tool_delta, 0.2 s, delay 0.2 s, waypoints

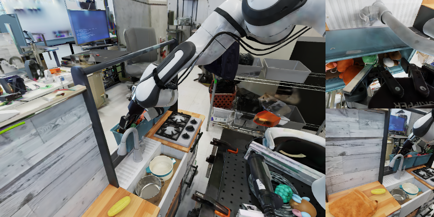R -182 481 611, -49 87 -6, -38 -27 -89, 48. Camera 644, 0 52 86, 100 0 0

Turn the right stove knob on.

R506484426499500500474
